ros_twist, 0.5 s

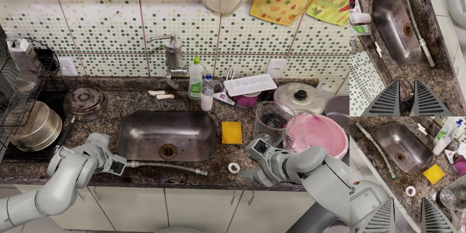R 434 -231 197, 46 25 -85, 74 -64 21, 61. L 481 240 244, 66 8 -75, -71 40 -58, 32. Camera -15 -29 1030, 62 4 -79, 3 -100 -3

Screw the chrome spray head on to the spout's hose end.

right_twist: {linear: {x: 0.066, y: 0.019, z: -0.091}, angular: {x: -0.36, y: 0.36, z: 0.54}}
right_gripper: {position: 0.062}
left_twist: {linear: {x: 0.045, y: -0.043, z: -0.094}, angular: {x: 0.98, y: 0.50, z: -1.19}}
left_gripper: {position: 0.034}
